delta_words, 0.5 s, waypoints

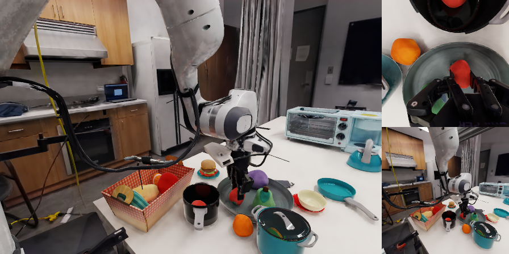R 146 390 556, 0 100 0, -27 0 96, 33. Camera 433, -1 26 96, 100 3 0

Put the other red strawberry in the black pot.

R left 25 up 83 near 11 tipaway 0 close 33
